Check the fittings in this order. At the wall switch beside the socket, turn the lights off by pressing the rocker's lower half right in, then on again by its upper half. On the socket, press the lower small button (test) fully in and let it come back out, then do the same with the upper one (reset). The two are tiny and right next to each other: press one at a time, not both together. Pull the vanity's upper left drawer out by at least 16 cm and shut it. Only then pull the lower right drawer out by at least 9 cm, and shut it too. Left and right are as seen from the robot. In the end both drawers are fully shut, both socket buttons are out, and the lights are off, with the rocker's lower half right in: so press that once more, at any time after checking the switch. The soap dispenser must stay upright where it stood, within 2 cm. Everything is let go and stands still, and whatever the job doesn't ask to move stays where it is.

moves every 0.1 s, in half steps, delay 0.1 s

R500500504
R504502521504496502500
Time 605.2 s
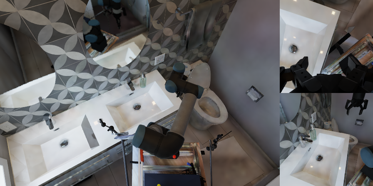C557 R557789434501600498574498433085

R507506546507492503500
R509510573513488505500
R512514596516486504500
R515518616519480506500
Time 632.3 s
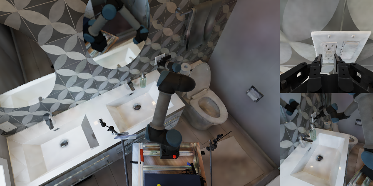C557 R542828550458555572586500551032

R517474475
R511480483
R506488492
R503494499
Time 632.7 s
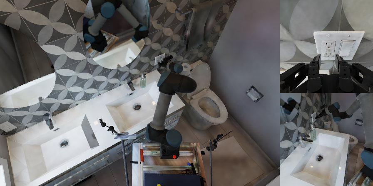C557 R543826547457554572586500551032

R503492499
R503492499
R503492499
R503496499
hold
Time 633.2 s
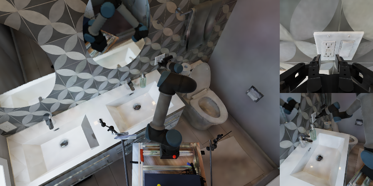C557 R544825547457554572586500551032

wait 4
R493492497498500499500
R474472485494500500500
R447446467489502500500
R418420442484502498500
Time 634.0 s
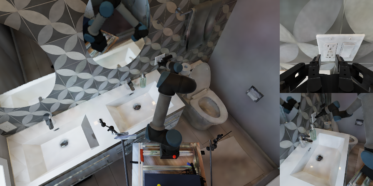C557 R540820545458557571586502550032

R396402416479502498500
R384392387476502496500
R381392360474502496500
R383398333473502493500
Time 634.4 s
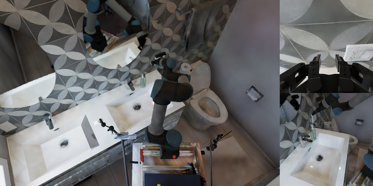C557 R520801526460567563587507548032

R393408313473502491500
R408424304476502490500
R427440305479502489500
R446458317481502488500
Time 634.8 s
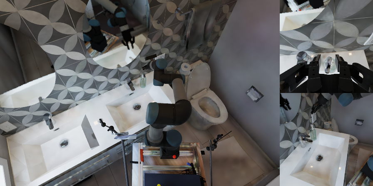C557 R502785487466579550589509545032

R462472339483502489500
R476484375489502491500
R486492423493500495500
R494500467
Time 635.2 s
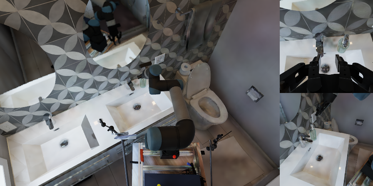C557 R498782467471584546589507544032

R499504493
R498504499
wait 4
R496502498
R484500496499498497500
R468496493498494495500
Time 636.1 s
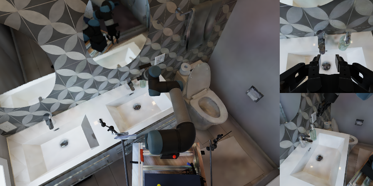C557 R496782465471585545589507545032

R451492488498488490500
R434490481497484486500
R417488475499480482500
R402484466499476480500
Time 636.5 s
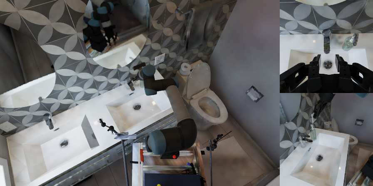C557 R486781462474587541585501553032

R390482457500474478500
R376478444503470477500
R365476433506468474500
R357472417509466473500
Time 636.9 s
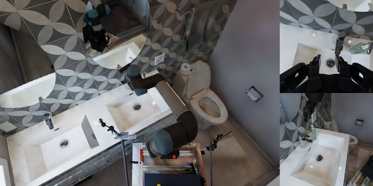C557 R464777452479590538573488567032

R352470402511464472500
R347468383513462473500
R345466367517460475500
R347462346520460473500
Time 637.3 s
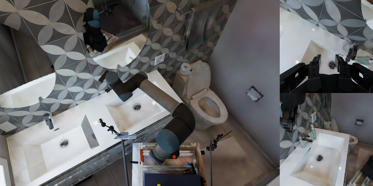C557 R433770428486589543548469582032

R354460329523458475500
R362456311526458478500
R372456296528456484500
R387454282529458486500
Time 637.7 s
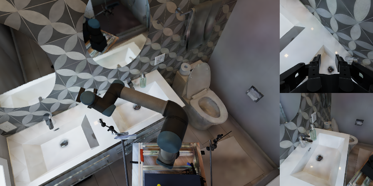C557 R411763398486584552523452584032

R402454271531458487500
R419454265532460491500
R438454262530460495500
R458456266529460497500
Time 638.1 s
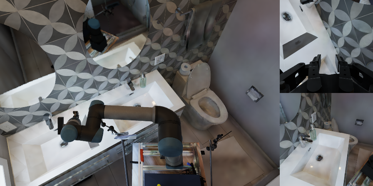C557 R394753350473572564496433574032

R475458273527462498500
R491462286525466502500
R504464302523470503500
R512468323520474504500
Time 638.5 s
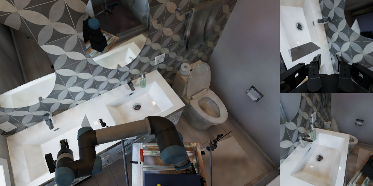C557 R393747316460563567483423562032

R517472349517476505500
R518480378513480505500
R516486409509486504500
R510492446506492502500
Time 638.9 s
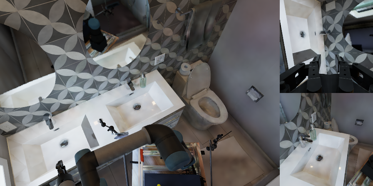C557 R396742292450555566478418552032

R503496477
R500500496
hold
hold
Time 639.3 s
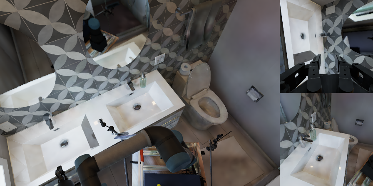C557 R396742289448554566477417551032

hold
R486520497
R455578488502502496500
R414664482504506495500
R384754482506508492500
R419686492504506495500
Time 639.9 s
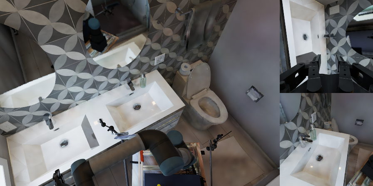C557 R384767286451554569477416550032

R423724503505506493500
R427786515505508493500
R440752514505508493500
R463760528505508493500
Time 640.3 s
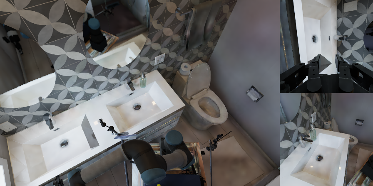C557 R370814287457554572475416548032

R482790544505508493500
R486754540505506493500
R510726545504506495500
R524720551505506493500
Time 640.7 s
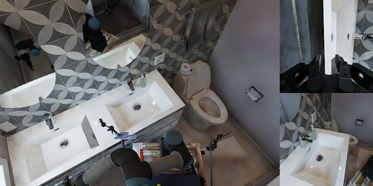C557 R368853292461554575474416547032

R536752560505508493500
R528654542504504495500
R515568521
R505518509
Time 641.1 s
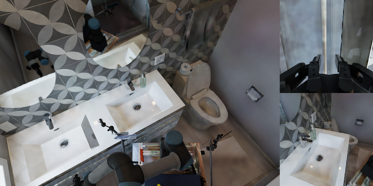C557 R373887300465553577473415546032

R503504503
R501504503
R501504503
hold
hold
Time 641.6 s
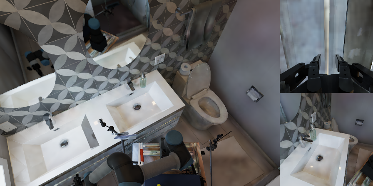C557 R373888301465553577473415546032

hold
R491514518
R475540546
R467548558
R478532537
R491508511
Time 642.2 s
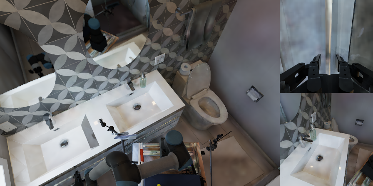C557 R369894309465553578473415545032

R498500499
hold
hold
R499500497500500500485
R499500497500500500485
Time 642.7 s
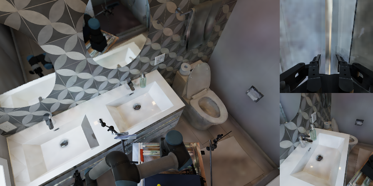C557 R369894309465553578473415545031

R501500498500500500486
hold
R502500494
R503500493
R504500491
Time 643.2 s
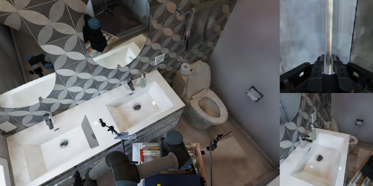C557 R369895308465553578473415545017

R506500492
R507498488
R509498482
R514498476
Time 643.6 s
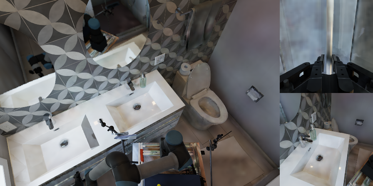C557 R370895307465552578473415545017

R517498470
R518498466
R517498468
R518498466
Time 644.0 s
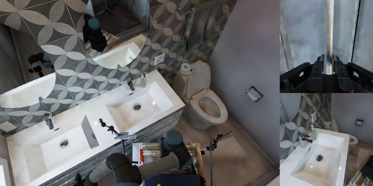C557 R373895302465552578473415545017

R518498466
R517498468
R517498468
R517498468
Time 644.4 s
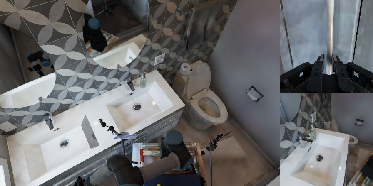C557 R376895297465552578473415545017

R518498466
R518498466
R518498466
R518498466
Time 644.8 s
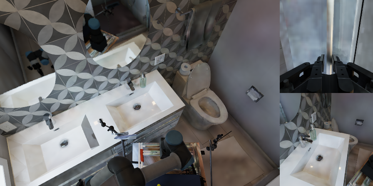C557 R379895292465552578473415545017

R517498468
R517498468
R518498466
R518498466
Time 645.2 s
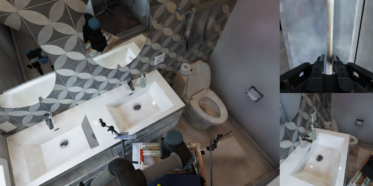C557 R382895287465552578473415545017

R518498466
R518498466
R518498466
R517498470
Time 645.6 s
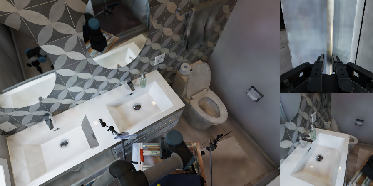C557 R385895282465552578473415545017

R512498477
R510498480
R511498479
R514498477
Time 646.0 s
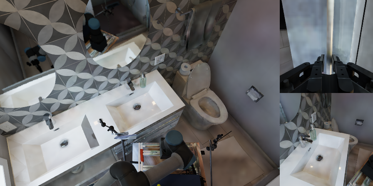C557 R387895278465552578473415545017

R511498479
R510498480
R509498482
R509498484
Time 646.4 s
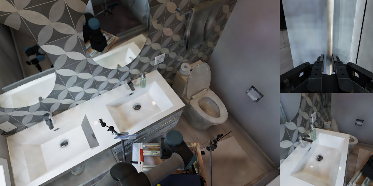C557 R388895276465552578473415545017

R508498486
R507498488
R507498488
R507498488
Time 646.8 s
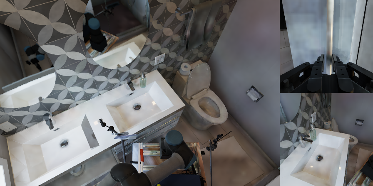C557 R389895274465552578473415545017

R507498488
R506498490
R506498492
R504498491
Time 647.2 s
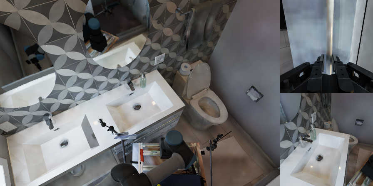C557 R390895273465552578473415545017

R504498491
R506498492
R506500492
R506500492
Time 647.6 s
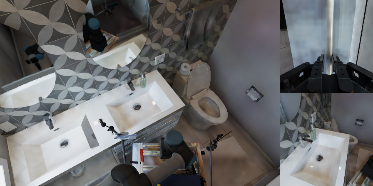C557 R390895272465552578473415545017

R506500492
R506500492
R506500492
R506500492
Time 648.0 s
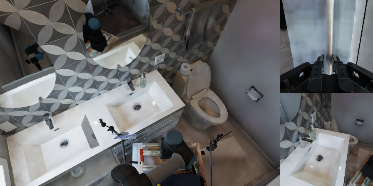C557 R391894271465552578473415545017

R506500492
R505500493
R504500495
R503500497
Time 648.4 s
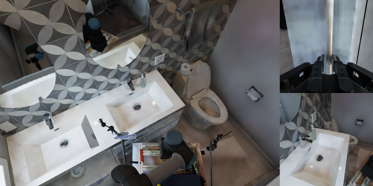C557 R391894270465552578473415545017

R503500497
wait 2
R501500498
R500500500
R498500504
R497500507
R495500513
R491498516
R488498523
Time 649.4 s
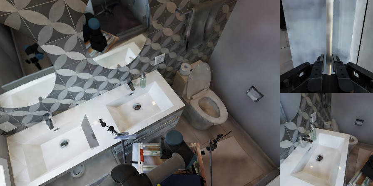C557 R390895272465553578473415545017

R484496528
R483496532
R480494533
R480494533
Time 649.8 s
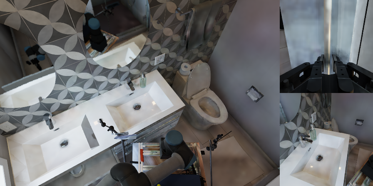C557 R388895276465553577473415545017

R480492533
R480492533
R484492524
R484492524
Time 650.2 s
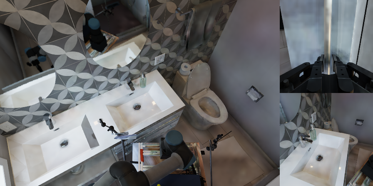C557 R385895281465553577473415545017

R483494525
R479494535
R479494535
R479494535
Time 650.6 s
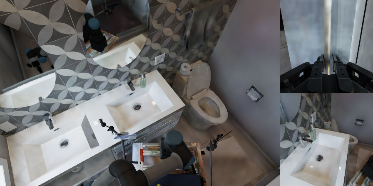C557 R382895285465553577473415546017

R479494535
R479494535
R486494524
R486494524
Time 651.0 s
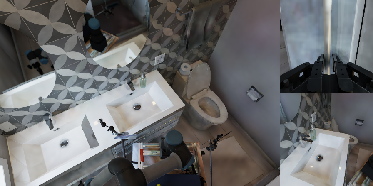C557 R380895290465553577472415546017

R484494528
R479494535
R479494535
R479494535
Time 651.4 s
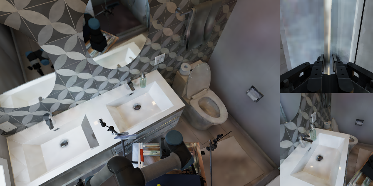C557 R377895295465553577472415546017

R481494535
R483494532
R485494526
R486494524
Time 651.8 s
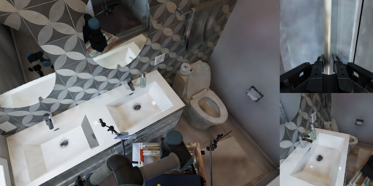C557 R374895299465553577472415546017

R486494524
R486494524
R486494523
R487496521
